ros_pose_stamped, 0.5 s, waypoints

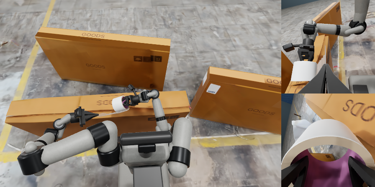R 383 117 883, 1 90 -45, 40 -41 -82, 58. L 229 248 1055, 17 -96 -21, -97 -12 -22, 0. Camera -169 24 1924, 51 -3 -86, -6 -100 -1
right_pose: {position: {x: 0.3834, y: 0.1175, z: 0.8831}, orientation: {x: -0.833, y: -0.171, z: -0.113, w: 0.514}}
right_gripper: {position: 0.0585}
left_pose: {position: {x: 0.2287, y: 0.2475, z: 1.0547}, orientation: {x: 0.535, y: -0.564, z: 0.524, w: 0.348}}
left_gripper: {position: 0.0003}

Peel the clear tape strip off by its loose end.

right_pose: {position: {x: 0.3863, y: 0.1239, z: 0.8825}, orientation: {x: -0.780, y: -0.359, z: -0.209, w: 0.468}}
right_gripper: {position: 0.0900}
left_pose: {position: {x: 0.2322, y: 0.2492, z: 1.0563}, orientation: {x: 0.557, y: -0.581, z: 0.488, w: 0.337}}
left_gripper: {position: 0.0000}
